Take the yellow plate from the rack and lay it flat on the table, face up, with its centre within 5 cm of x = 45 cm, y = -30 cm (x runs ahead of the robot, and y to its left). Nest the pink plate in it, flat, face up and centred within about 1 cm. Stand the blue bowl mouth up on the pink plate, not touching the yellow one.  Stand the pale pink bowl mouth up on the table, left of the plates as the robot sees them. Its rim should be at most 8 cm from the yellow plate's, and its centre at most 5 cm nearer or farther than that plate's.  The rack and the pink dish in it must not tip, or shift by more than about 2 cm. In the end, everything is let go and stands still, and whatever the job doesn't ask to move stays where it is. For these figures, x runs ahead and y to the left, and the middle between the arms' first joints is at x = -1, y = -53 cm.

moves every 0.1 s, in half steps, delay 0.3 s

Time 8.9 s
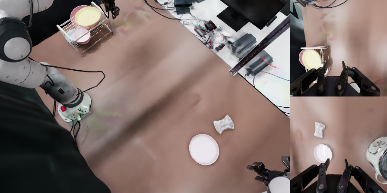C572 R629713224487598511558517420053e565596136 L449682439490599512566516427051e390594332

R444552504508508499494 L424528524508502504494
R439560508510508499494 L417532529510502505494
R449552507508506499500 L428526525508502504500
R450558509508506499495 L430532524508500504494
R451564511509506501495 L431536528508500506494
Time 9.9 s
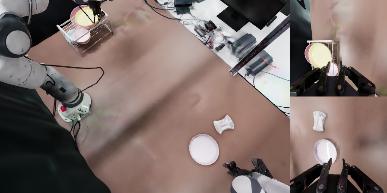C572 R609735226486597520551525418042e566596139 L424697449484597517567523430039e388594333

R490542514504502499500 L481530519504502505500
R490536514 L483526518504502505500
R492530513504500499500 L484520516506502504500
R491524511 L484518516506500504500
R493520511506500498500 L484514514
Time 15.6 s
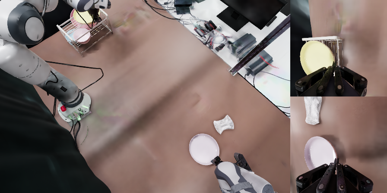C572 R603752233483595525550531419004e577602155 L416710457479596518566527430003e394596344

R497492492497504497496 L499488485
L499492485
L499492485
R502498506 L499494485
R502498506 L498496488
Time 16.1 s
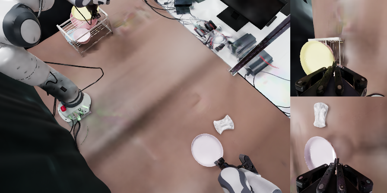C572 R603744231484595525550530419004e570598147 L416706457479596518566527430003e392595341

R503498508 L499498492
R504498507
R506498506
R506498504 L499502504
R506498504 L498502505
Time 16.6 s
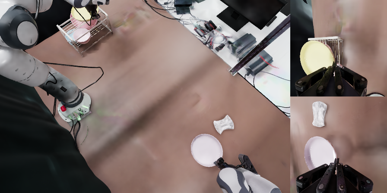C572 R602744231484596525549529418004e570598147 L416705455480596518566527430003e391595339

L498502505
L498502505
L498502505
L498502505
L498502505
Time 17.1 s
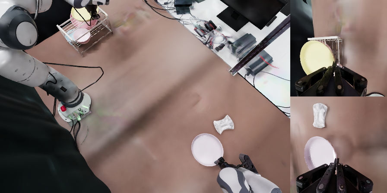C572 R603744232485596525549529418004e570598147 L416705455480596518566527430003e391595338

L498502505
R495502504 L518506485
R492502507 L538512464503502501498
R489502512 L556516443505504502498
R488502515 L566516427505502502498
R488504515 L563510425507502502498
R488504515500502500496 L561506424509504501498
R487506513 L557504426510504503498
R488506515 L558506423510504503498
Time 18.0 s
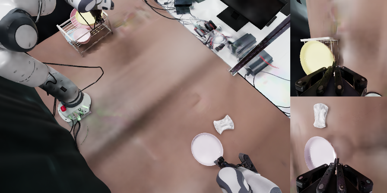C572 R602743233485596525549529418004e570598147 L425709447480596518564527428003e391595337

R489508512 L546504438509502501498
R489508512 L546504438509502501498
R490508514 L548504437509502501498
R488510515501502502496 L553506433510502503498
R490510514 L546502442509502501498
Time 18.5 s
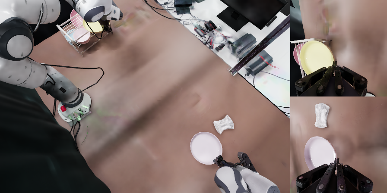C572 R601743234486596525549529418004e569598147 L436711434479596520561529426003e391594332

R488510515 L547504440509502501498
R489512517 L548504437509502501498
R487512517 L553504431510502503498
R489512517 L543502441509502501498
R489514517 L544502438507502502498
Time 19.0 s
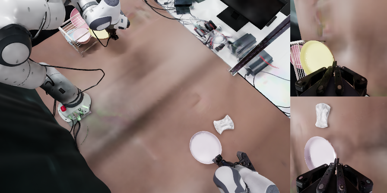C572 R600743235486596526549529418004e569598148 L446714423479595522559531426003e391594329

R489514518 L544502436506502500498
R488514519501504502496 L550504430506502500498
R489514518 L543502439
R487516517 L546504436504500501498
R488516519 L549506433502500499498
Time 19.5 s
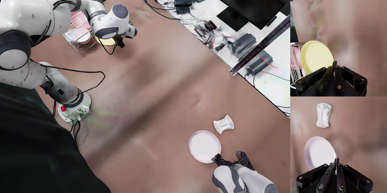C572 R599742237486596526548530417004e569598148 L457717412479595525557532424003e392594328

R486516520 L553510427500500500498
R488514519 L546510436
R488514519 L549514434500500500498
R488514521501502504496 L554518431
R486516522 L561522424498500501498
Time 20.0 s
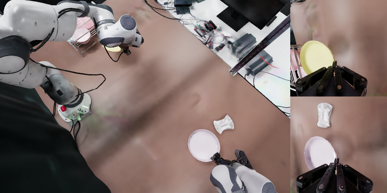C572 R597743238486595526547530417004e569599149 L466718401480594527554534423003e393594326

R488516519 L554522435
R486516522 L558522436
R484516522 L565520436496498501498
R482514523501504504496 L573522430
R484514520 L564518440
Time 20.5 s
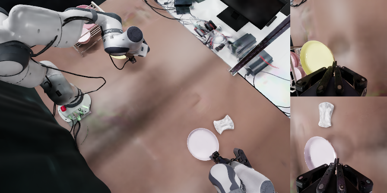C572 R596743240486595527547530417004e569599149 L476720388482594528552534422003e396594326

R484514520 L565520437496498501498
R484514522 L567522435
R484514522501504504496 L571522429496498501498
R486516522 L561520439
R486516522 L564520434497498503498
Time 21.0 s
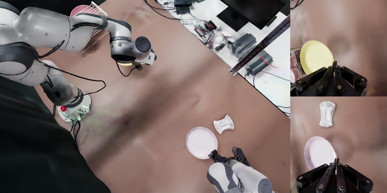C572 R595743242486595527547531417004e569599150 L485723378483594528551533420003e401595328

R484516522 L566522433497498503498
R484516522501504502496 L572522427497500503498
R486514520 L561520439
R484516520 L563522436
R484516520 L565522436499498503498
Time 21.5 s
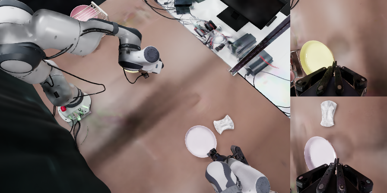C572 R593743244486595528546531417004e570599151 L495726367485595528549532419003e408596330

R484516522501502504496 L572524431
R488516519 L563522443501500502498
R488516519 L565522442
R488514519 L565524442503500503498
R486514522501504502496 L572526437505502502498
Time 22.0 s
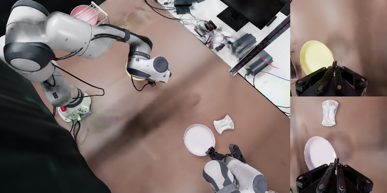C572 R591743246486595528545532416004e570600152 L506728354485596525547529417003e415598333

R486514520 L562524447
R484516520 L564534446
R486516520 L564542446505502502498
R486516520501502502496 L567548443
R489516518 L556544453
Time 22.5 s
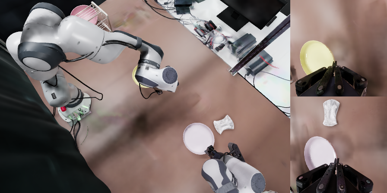C572 R590743248486595529544532416004e570600153 L516732342487596525545529415003e426603334

R488516519 L554554454506502504498
R486516520501504504496 L555562456506502504498
R484516520 L552564461505502502498
R482516523 L550572460505502502498
R481516524 L547572465507502502498
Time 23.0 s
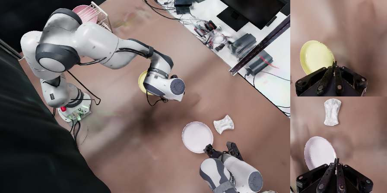C572 R588743249486595529543532416004e570601154 L525739333487596525542529414003e436609335

R484516522 L538560476507500502498
R482516523 L534556482507500502498
R484516522 L528552490506500500498
R486516520501504502496 L524544496508498499498
R486516520 L518542498508498499498
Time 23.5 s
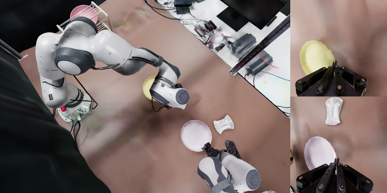C572 R586743251486594530542533416004e570601155 L530749327486596525540529413003e444615336

R488516519 L516538497508498497498
R487516517 L516536497506498498498
R489516517 L516536497506498498498
R491516516 L516532499506498498498
R489516518 L516530499507498496498
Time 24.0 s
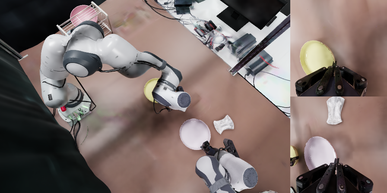C572 R585743254486594531541534415004e570601157 L531754326485595526539530413003e448619336

R486516520501502502496 L516530499507500496498
R488516519 L514526497505500496498
R489516517 L514522497505500496498
R492516513 L515520499505498496498
R493516511 L513518500505498496498
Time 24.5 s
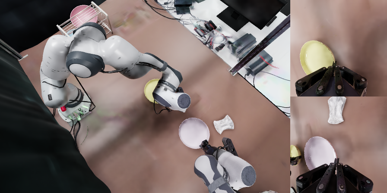C572 R583743255486594531541534415004e570602157 L531756326485595526539530413003e449620336

R494516508 L513518500506498498498
R494514508 L512518498506498498498
R494514508 L511516496
R496510508 L509514497504500499528
R498506505 L506508498502500499528
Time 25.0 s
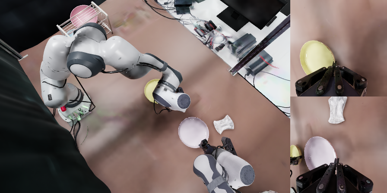C572 R583744256486594531540534415004e570602159 L532757326486595527540531414003e450621336

L503500501502500499528
L499496504500500500516
R501494497 L497496503
R501494497 L494496502
R501496496 L494496502
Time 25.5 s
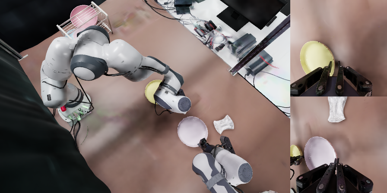C572 R582746257486594531540534415004e571603160 L534759326486595528540532414031e452623335

R501496496 L494496500
R501496496 L494496500
R501496496 L494496500
R501496496 L494496500
R501496496 L494496500
R501496496 L494496500
R501496496 L494496500
R501496496 L494496500
R501496496 L494496500
R501496496 L494496502
R501496496 L496496501
R501498496 L496496501
R501498496
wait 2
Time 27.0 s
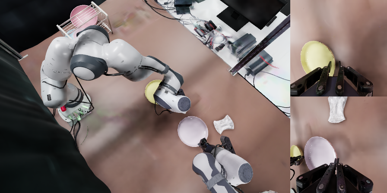C572 R583745257486594531540534415004e571603160 L533759326486595529540532414031e452623335

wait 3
L504476492
L506448485500496500500
L489428498500494500500
L473414514500492500500
L455412530498492501500
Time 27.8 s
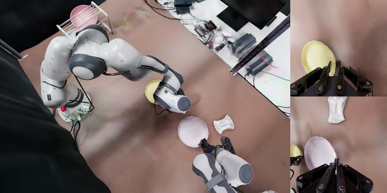C572 R583745257486594531540534415004e571603160 L533756325486595528540532414031e449620335

L457438528
L447448535
L439456538498494501500
L434454542498494501500
L445460536497494499500
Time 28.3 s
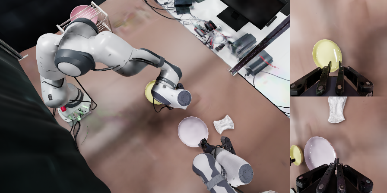C572 R583745257486594531540534415004e571603160 L527743330485595528543532415031e440612335

L445454538499494496500
L445450538498496494500
L442448539496496495500
L452454531496496495500
L449456536496496495500
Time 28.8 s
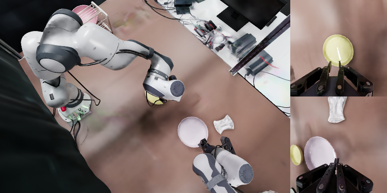C572 R583745256486594531540534415004e571603160 L516736339483594528545533417031e429605334

L448458539497494492500
L443458545496494493500
L454464539497496492500
L452466544497496492500
L448468545497496492500
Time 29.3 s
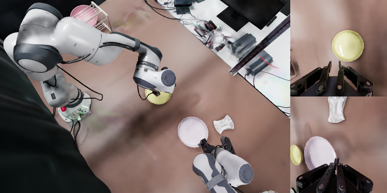C572 R583745256486594531540534415004e571603160 L506729346482595527547532418031e418599332

L441470550497494492500
L454474543497496492500
L452478546497496491496
L449482547497496491500
L442484554497494491500
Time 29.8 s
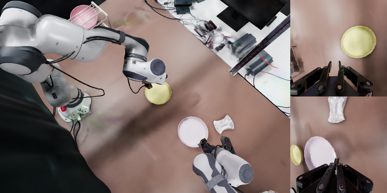C572 R583745257486594531540534415004e571603160 L493725356481595526550532420031e406596328

L454486543497496492500
L454486545497496492500
L452486546497496491500
L446486552497496491500
L458486544497496491500
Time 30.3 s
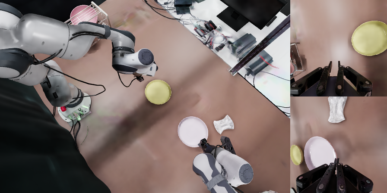C572 R583745257486594531540534415004e571603160 L481724365480595525552532421026e397595325

R487502517 L455486547499496490500
R476502534 L454486550499496490500
R464504548 L447486556499496490500
R464508548 L457486548499496492500
R457514559 L455484554501498491500
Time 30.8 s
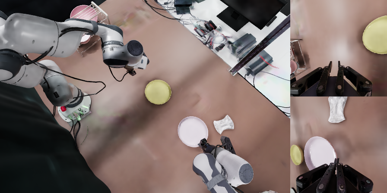C572 R582744258485594531540535415004e571603160 L470724374479595523555531422026e390594322

R452520569 L454484556503498490500
R448524581 L448484564503498490500
R453526573 L457484559504498492500
R453528578 L454484562504498492500
R451528580 L451482566506500492500
